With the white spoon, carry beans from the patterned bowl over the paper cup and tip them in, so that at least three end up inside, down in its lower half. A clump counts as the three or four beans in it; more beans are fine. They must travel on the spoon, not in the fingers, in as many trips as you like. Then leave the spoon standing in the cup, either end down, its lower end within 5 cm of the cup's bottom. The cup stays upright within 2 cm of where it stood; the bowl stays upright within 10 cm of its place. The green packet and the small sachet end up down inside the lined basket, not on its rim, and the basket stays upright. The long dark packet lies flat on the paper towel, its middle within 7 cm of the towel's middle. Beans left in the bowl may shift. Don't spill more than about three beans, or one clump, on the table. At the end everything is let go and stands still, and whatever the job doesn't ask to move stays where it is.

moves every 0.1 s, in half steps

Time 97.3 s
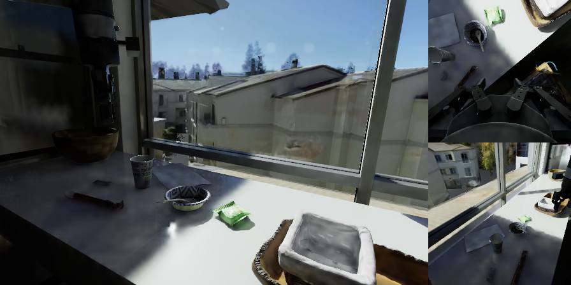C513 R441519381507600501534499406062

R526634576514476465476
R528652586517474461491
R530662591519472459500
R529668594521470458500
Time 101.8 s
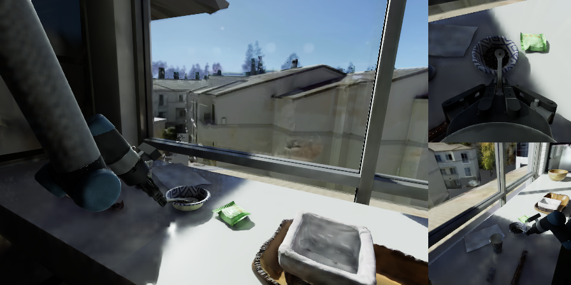C513 R461583416546582535561500421010

R483456506487500518490
R478426510476500533490
R473400514466500545490
R480386514453500563490
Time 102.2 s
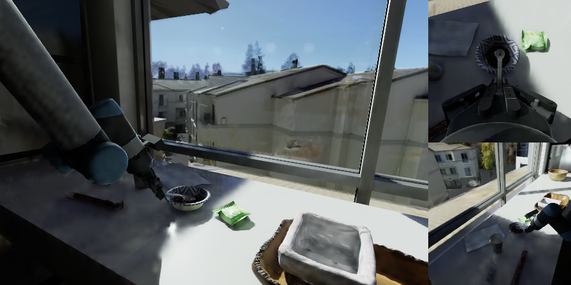C513 R459577417536589527561500421010

R485378510441500576490
R496380512433500587490
R507380512425500597490
R517388517421500602490
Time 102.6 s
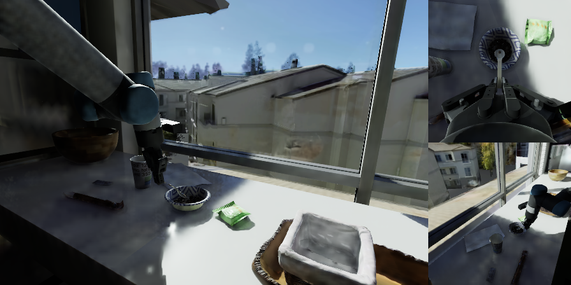C513 R458566419509599507561499421010

R525394521420500605490
R527412520427500596490
R527428520436500584490
R521446516451500563490
